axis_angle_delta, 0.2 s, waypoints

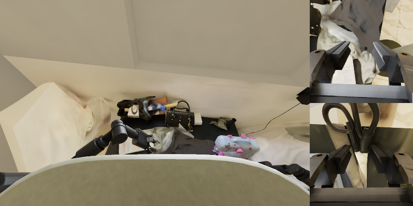R 266 -721 19, 14 -2 -99, -98 13 -14, 39. L 379 4 239, 0 -53 -85, -100 -1 0, 44. Base. Camera 118 1 982, 66 0 -75, 0 -100 0

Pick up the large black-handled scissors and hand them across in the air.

right position: 0.0 0.0 0.0; gripper: 2.9
left rotation: -0.32 -0.21 0.92 0.1; gripper: 4.5
